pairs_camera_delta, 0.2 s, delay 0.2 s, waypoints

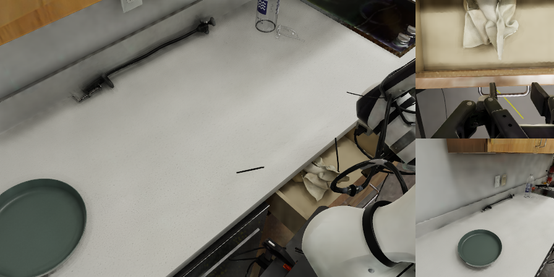R 422 76 1098, -17 46 87, 77 -49 41, 46. Camera 1113, 0 -63 -78

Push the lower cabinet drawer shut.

position x=+40 y=+58 z=-8 rotation rx=+0.9 ry=-1.1 rz=-0.6 grip=+1
